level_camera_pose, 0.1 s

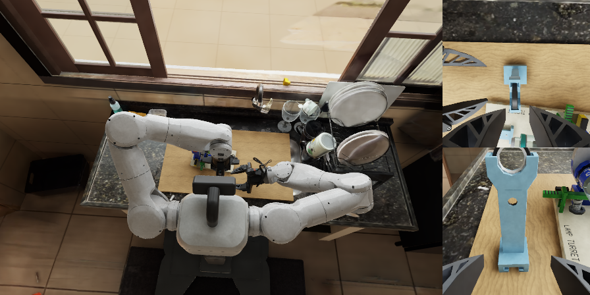R 70 1138 430, -91 42 5, 7 1 100, 57. L 8 1014 429, 0 100 0, -100 0 4, 30. Camera 1209, 1 88 47, 100 -1 0
R518785357409542505507501600057 L502754357500600500400500504030

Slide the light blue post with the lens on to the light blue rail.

R517786357410542505507502600057
